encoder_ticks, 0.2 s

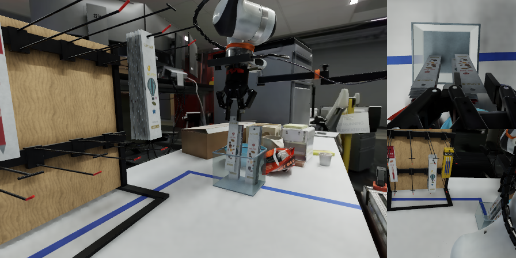R joints -14 0 -17 -132 13 127 53, 433 -217 214, 1 21 -98, 100 -5 0, 33. Camera 191 398 267, 54 -83 -13, -84 -54 -2
1883,2051,1860,542,2196,3487,2654,33

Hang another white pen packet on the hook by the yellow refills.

1880,1971,1863,584,2140,3380,2705,0
